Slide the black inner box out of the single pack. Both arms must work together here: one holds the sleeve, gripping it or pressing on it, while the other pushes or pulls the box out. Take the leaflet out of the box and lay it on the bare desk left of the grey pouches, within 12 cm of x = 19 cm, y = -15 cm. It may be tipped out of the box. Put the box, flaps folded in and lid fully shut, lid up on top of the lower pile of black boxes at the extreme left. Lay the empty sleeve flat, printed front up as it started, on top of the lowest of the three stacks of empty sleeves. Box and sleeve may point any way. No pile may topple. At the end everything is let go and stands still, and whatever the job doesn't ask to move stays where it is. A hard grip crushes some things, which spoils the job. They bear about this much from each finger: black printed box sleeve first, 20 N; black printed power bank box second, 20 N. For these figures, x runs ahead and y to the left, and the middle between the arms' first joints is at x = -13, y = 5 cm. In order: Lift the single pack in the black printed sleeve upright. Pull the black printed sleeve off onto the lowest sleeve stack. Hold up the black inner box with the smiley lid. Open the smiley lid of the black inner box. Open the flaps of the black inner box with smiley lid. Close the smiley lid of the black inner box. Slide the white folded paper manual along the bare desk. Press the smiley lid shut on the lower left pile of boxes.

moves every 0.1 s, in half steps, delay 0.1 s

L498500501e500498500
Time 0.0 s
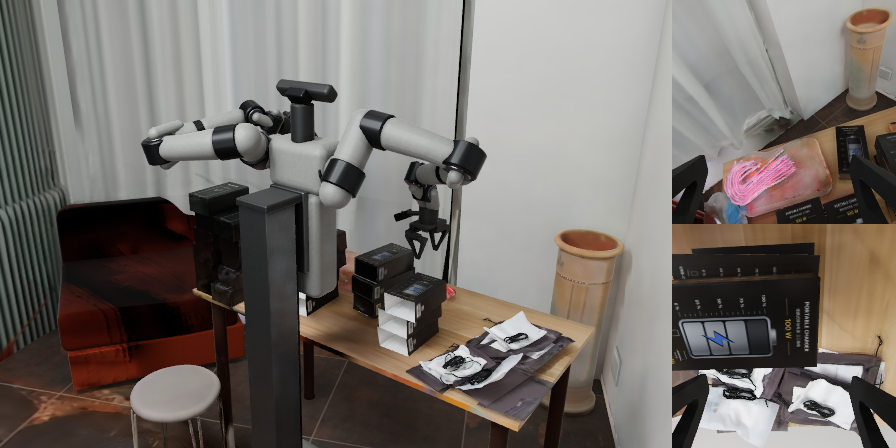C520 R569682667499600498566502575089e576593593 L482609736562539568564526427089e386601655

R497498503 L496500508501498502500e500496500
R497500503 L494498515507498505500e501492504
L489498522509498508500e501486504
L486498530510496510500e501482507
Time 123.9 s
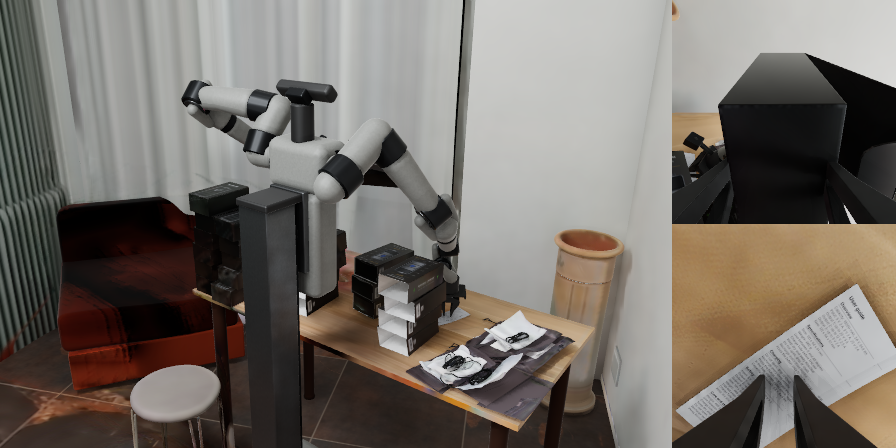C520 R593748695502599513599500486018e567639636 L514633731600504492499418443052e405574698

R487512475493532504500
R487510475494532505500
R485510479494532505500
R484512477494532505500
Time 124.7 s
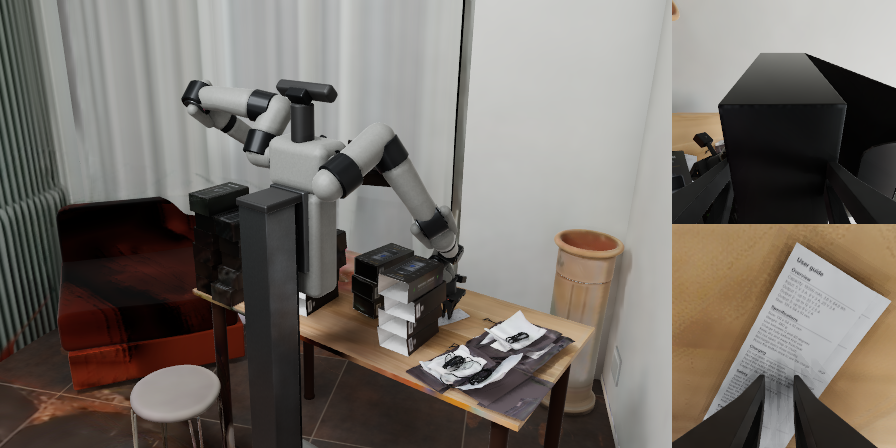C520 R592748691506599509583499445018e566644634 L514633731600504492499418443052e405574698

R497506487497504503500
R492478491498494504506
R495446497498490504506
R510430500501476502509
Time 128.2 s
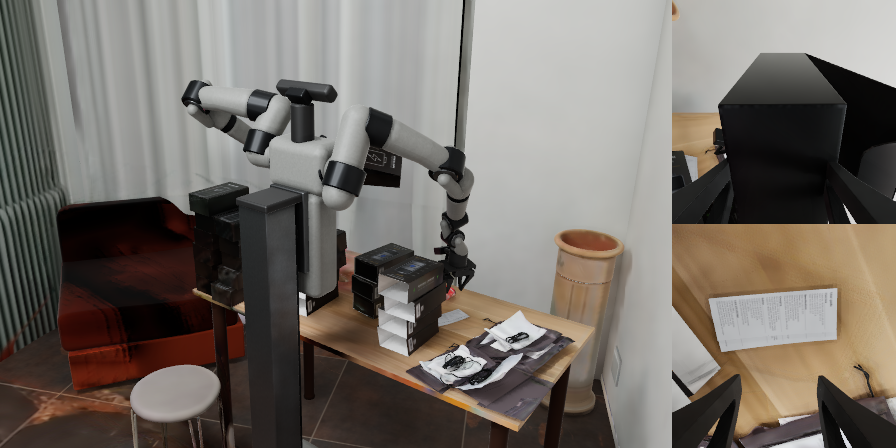C520 R595725690496599510593500538047e574608635 L514633731600504492499418443052e405574698

R488558520501500502495
R484560516500498503495
R491564518500500500495
R489564515501500502495
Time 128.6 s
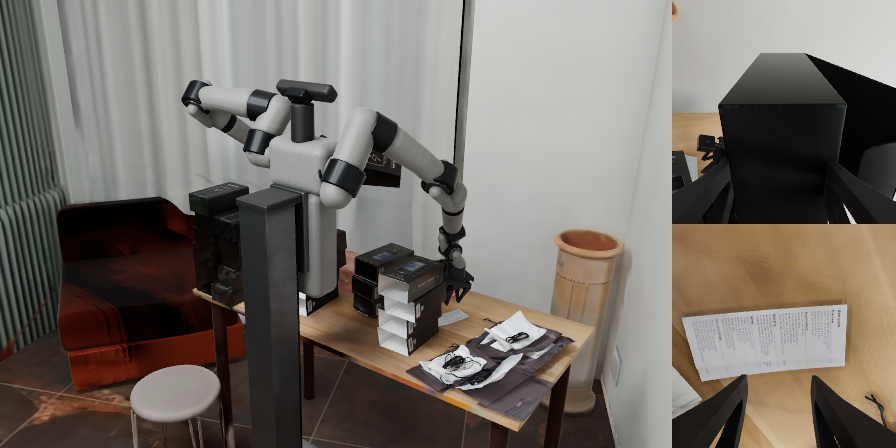C520 R596737692498600509593498538039e570619641 L514633731600504492499418443052e405574698

R479564509501498504495
R485542507501500504495
R488522507500500503495
R492512509501500502495
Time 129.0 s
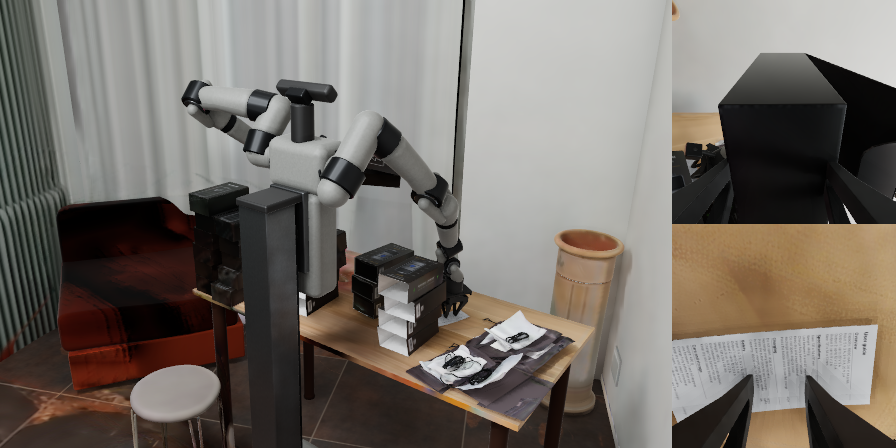C520 R594747692497600508593500538031e566628645 L514633731600504492499418443052e405574698

R496512511503500500495e496514501
R496508508501500502495
R493508498500500503495
R495506488500500503495
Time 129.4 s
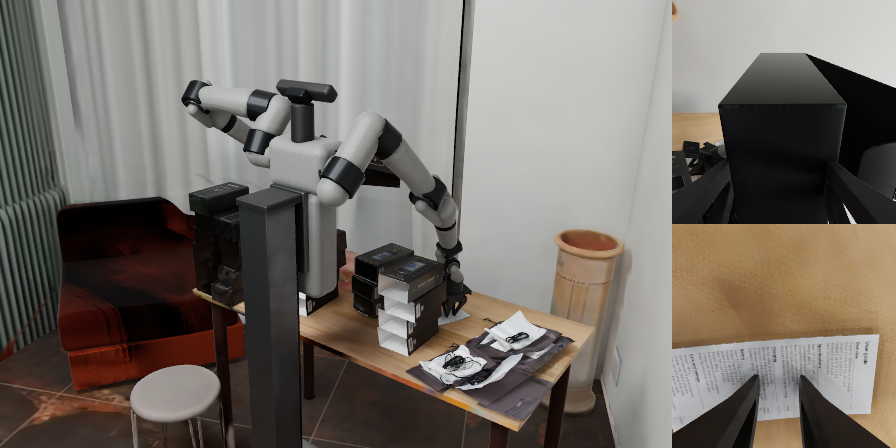C520 R595748694497599510592499538024e565629646 L514633731600504492499418443052e405574698

R501506479498500501495
R507506471498500501495
R511506466497502500495
R511506466497502500495
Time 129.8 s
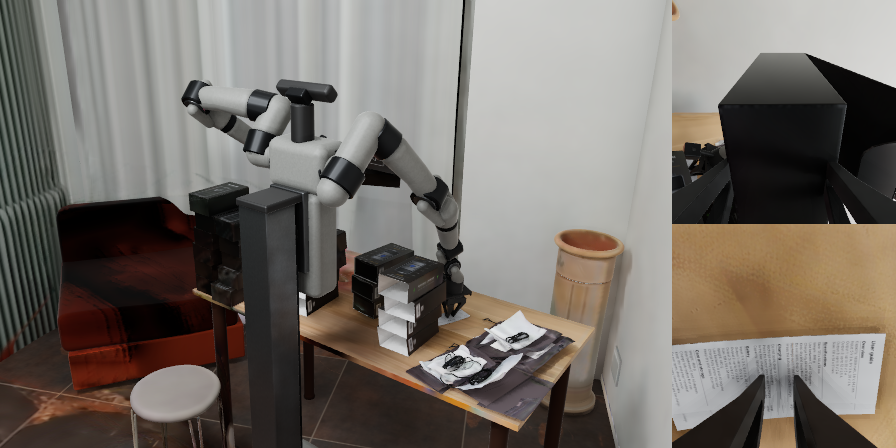C520 R594748693496599511592499539017e566629644 L514633731600504492499418443052e405574698

R512506464497502500495
R510506471497502500495
R508506478497502500495
R504478486
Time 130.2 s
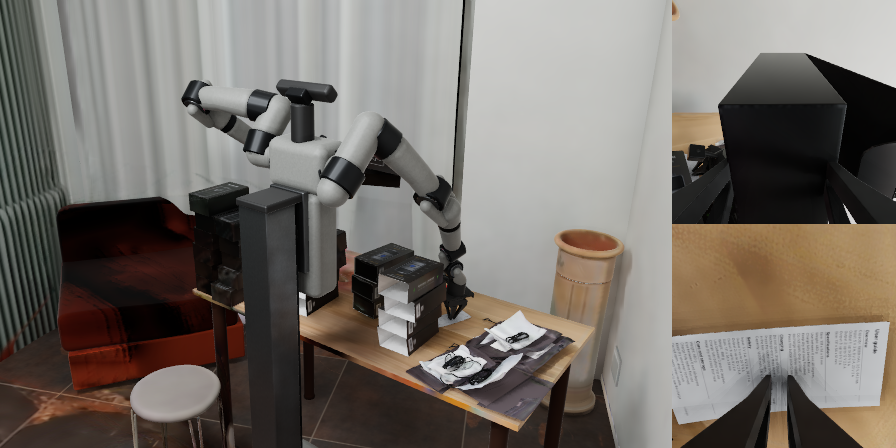C520 R595748690496599511592500539008e568627641 L514633731600504492499418443052e405574698

R504450489
R516422500500502497509
R528402516503502495509
R530394514502502496520
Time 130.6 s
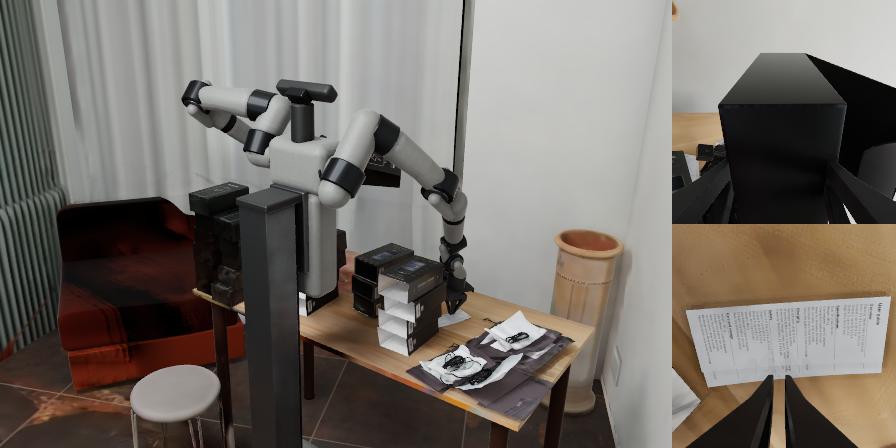C520 R595739687495599509592501540009e572620637 L514633731600504492499418443052e405574698

R528394506500502497516
R525390505499502498525
R525386508500502500518
R525386511502502499526e508430465
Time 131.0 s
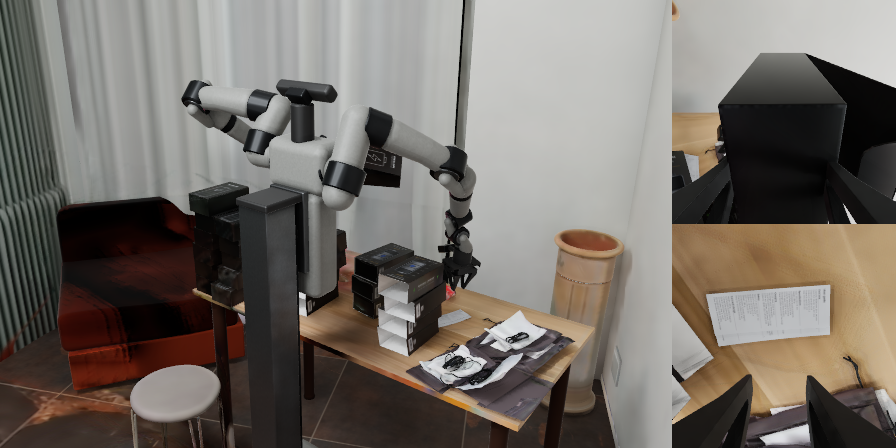C520 R599718689496599509592500539038e575605632 L514633731600504492499418443052e405574698

R524386507502502499518e505434465
R517430504502502499510
R511474501
R497502497
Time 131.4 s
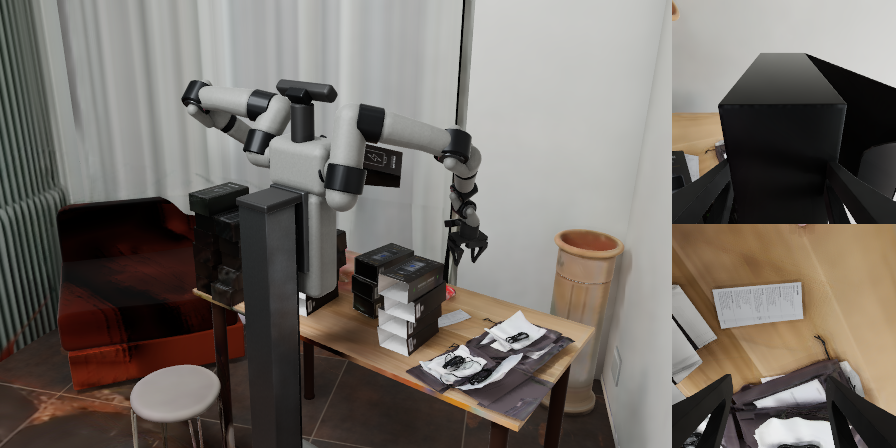C520 R603700691497599511592498539059e576593627 L514633731600504492499418443052e405574698

R495504497
R496502498
hold
hold
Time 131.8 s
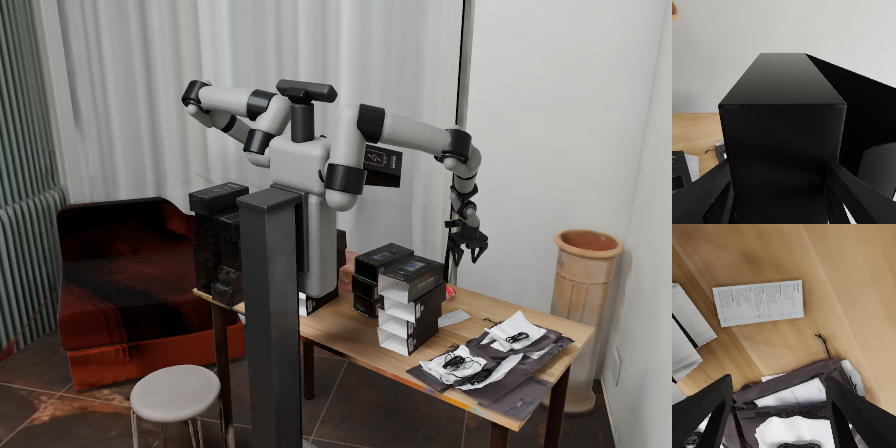C520 R603701690497599511592498538059e576594627 L514633731600504492499418443052e405574698

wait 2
L491502502501500502500e498496494
L466508512501496507500e491490479
L432514525499490514500e482480456
L391520540500482518500e474472431
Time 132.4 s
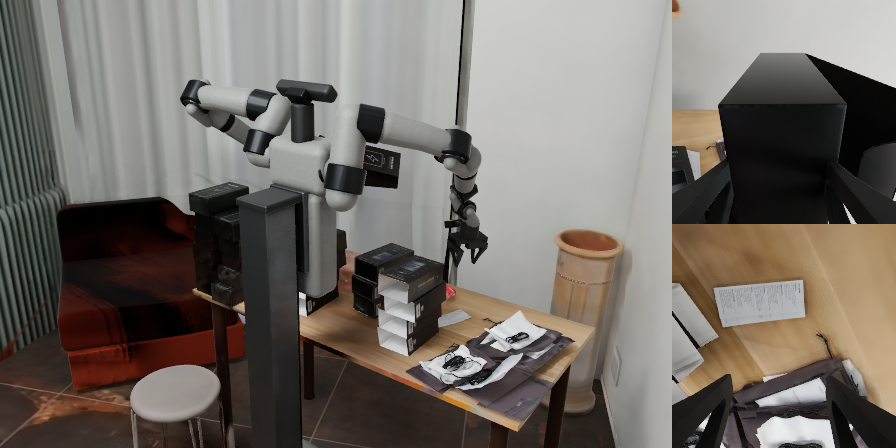C520 R603701690497599510592499538059e576594627 L510634731600507493502417444052e403573695

L358518541498476520500e471470408
L332514532492470519500e470472388
L312510517488464517500e474480371
L303506499486458511500e479492357
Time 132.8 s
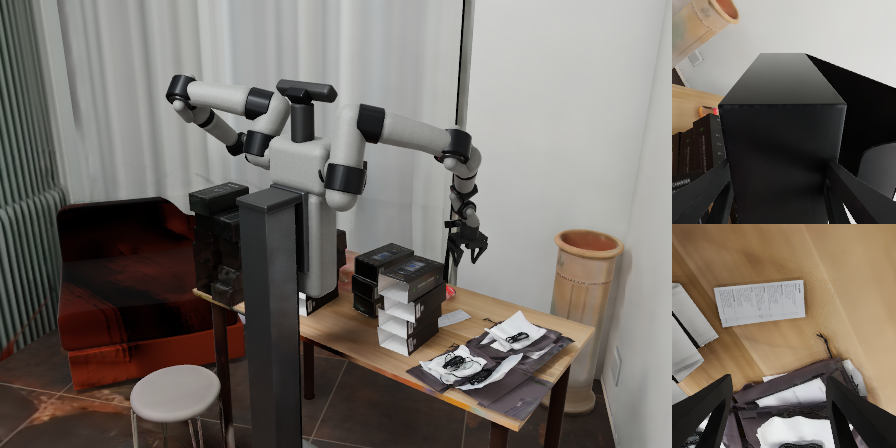C520 R603701690497599510592499538059e576594627 L481638738597520510522416451052e398568676

L302506473481454502500e488506350
L316508449479452494500e498522349
L337512427479450484500e508536352
L365518411480452475500e519548360
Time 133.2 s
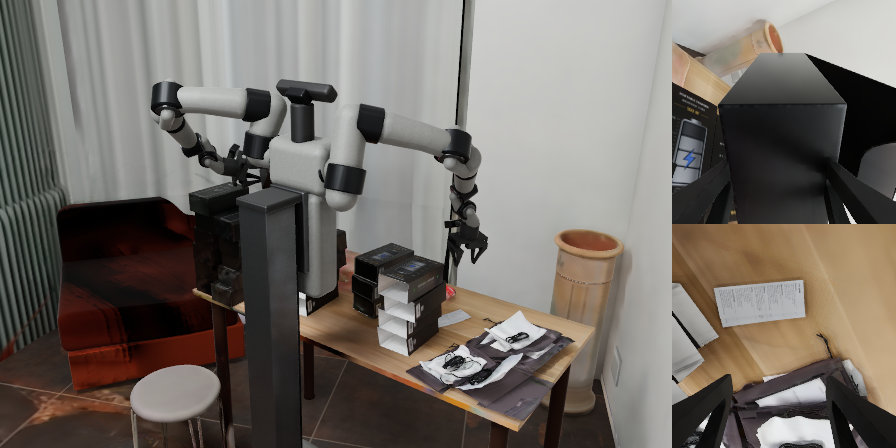C520 R603701690497599510592499538059e576594627 L447640733591525533535411471052e396568651

L396526404480456470500e528556373
L425530406482462466500e532560391
L451532416486466465500e536558411
L473528429489472468500e534550431
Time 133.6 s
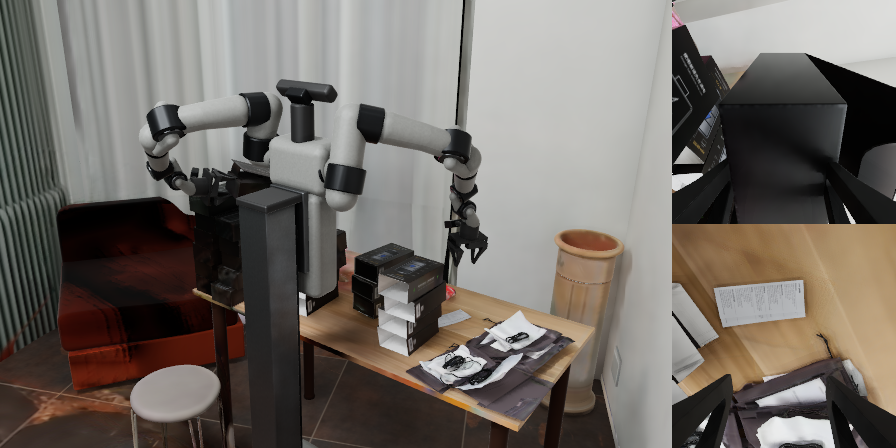C520 R603701690497599510592499538059e576594627 L423646712579513559518402497052e401580624

L488522448493482475500e528538452
L494512471496490485500e517524473
L497506487498496494500e508510488
L499502496
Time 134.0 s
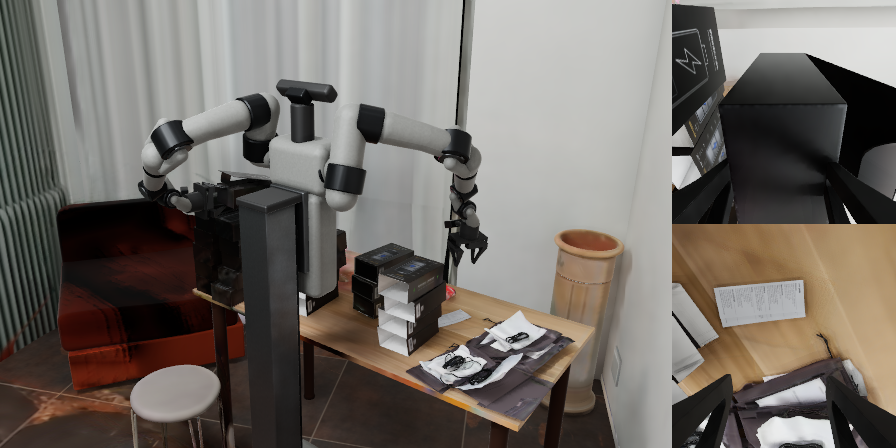C520 R603701690497599510592499538059e576594627 L420650703573505568503400503052e406587614

hold
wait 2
L489520509502498499490
L475536520503496497490
L473542527503494497490e469532528
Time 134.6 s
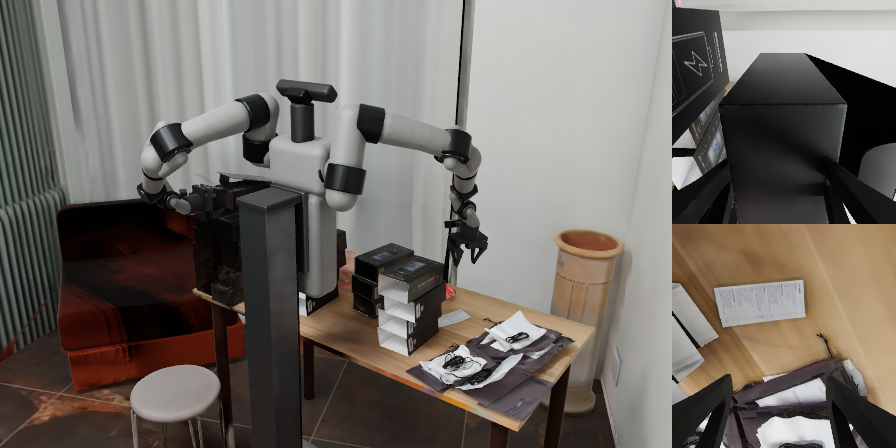C520 R602701690497599510592499538059e576594627 L419653704572504569502400504052e405589615

L474534532504494499490e472528528
L485518523
L487516519504498499490
L487520516
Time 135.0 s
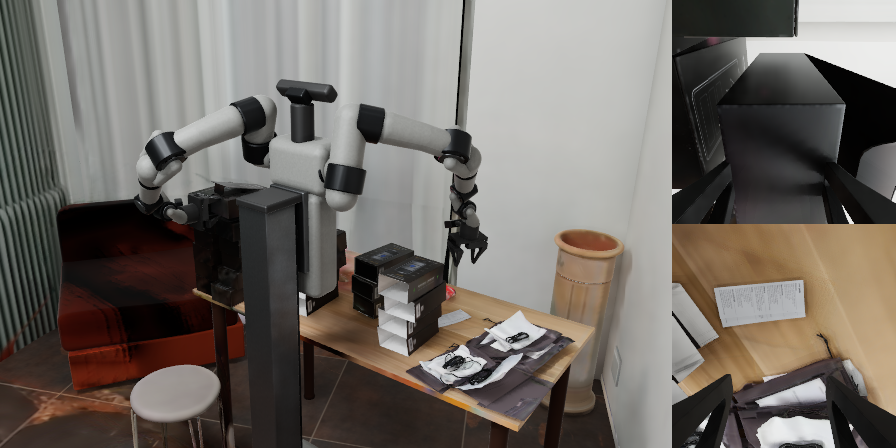C520 R602701690497599510592499538059e576594627 L414659708570503571501400503051e400595619

L489518515504496499490
L493512511
L498512507503498500504
L498512504
